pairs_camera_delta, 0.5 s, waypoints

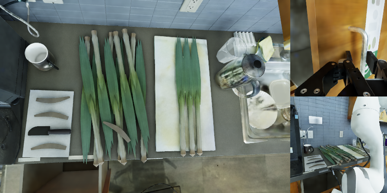R -351 474 861, -12 -57 81, -9 82 56, 32. Camera 998, 14 -18 -97

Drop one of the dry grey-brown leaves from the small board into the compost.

position x=+7 y=+26 z=-45 rotation rx=-2.0 ry=+0.2 rz=-0.9 grip=+1
